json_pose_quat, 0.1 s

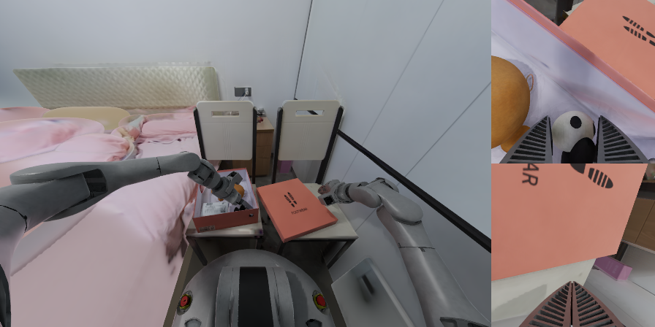R 563 -388 80, 68 -3 -73, 66 43 61, 0. L 499 25 39, 18 -48 -86, -66 -71 26, 64. Base. Camera 44 24 653, 81 0 -59, 0 -100 0
{"right": {"position": [0.563, -0.388, 0.080], "rotation": [0.319, 0.500, 0.784, 0.185], "gripper": 0.000}, "left": {"position": [0.499, 0.025, 0.039], "rotation": [0.205, 0.908, -0.324, 0.170], "gripper": 0.064}, "base": [0.000, 0.000, 0.000]}

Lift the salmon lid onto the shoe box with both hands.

{"left": {"position": [0.496, 0.024, 0.049], "rotation": [0.207, 0.908, -0.324, 0.168], "gripper": 0.065}}
